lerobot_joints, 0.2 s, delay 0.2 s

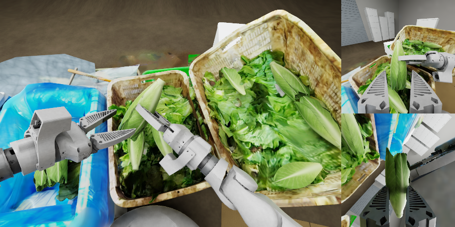R joints -37 -59 -46 -114 -75 -6 -10, 587 -17 623, 71 70 0, -40 41 82, 61. L joints 41 62 10 -136 -72 48 3, 535 53 634, 61 -63 -48, -71 -70 0, 86. Camera 295 -89 1046, 55 -2 -84, -2 -100 1
{"right_j1.pos": -36.7, "right_j2.pos": -59.4, "right_j3.pos": -46.1, "right_j4.pos": -113.6, "right_j5.pos": -74.6, "right_j6.pos": -6.2, "right_j7.pos": -10.4, "right_grip.pos": 51, "left_j1.pos": 41.5, "left_j2.pos": 62.4, "left_j3.pos": 9.6, "left_j4.pos": -135.9, "left_j5.pos": -71.7, "left_j6.pos": 48.2, "left_j7.pos": 2.7, "left_grip.pos": 72}

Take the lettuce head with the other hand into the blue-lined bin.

{"right_j1.pos": -36.7, "right_j2.pos": -59.4, "right_j3.pos": -46.1, "right_j4.pos": -113.6, "right_j5.pos": -74.7, "right_j6.pos": -6.2, "right_j7.pos": -10.4, "right_grip.pos": 49, "left_j1.pos": 35.2, "left_j2.pos": 57.4, "left_j3.pos": 18.3, "left_j4.pos": -132.3, "left_j5.pos": -67.2, "left_j6.pos": 49.0, "left_j7.pos": 3.3, "left_grip.pos": 62}
